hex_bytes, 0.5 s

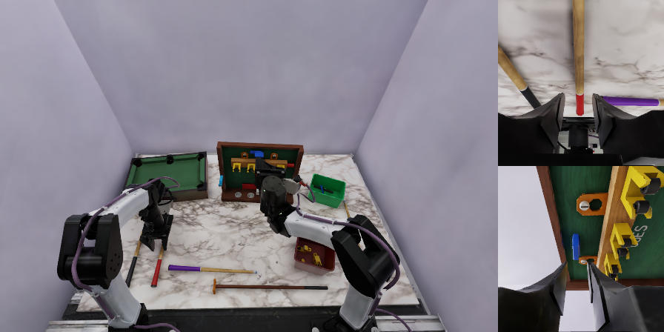R 44 589 567, 6 0 100, 1 100 0, 30. L -317 797 351, -1 100 -9, 100 1 4, 37. Camera 840, 1 73 68, 100 -1 0

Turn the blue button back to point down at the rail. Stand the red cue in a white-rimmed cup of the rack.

82C83A8CE7CF8297D99867DC8028A58077D0806979
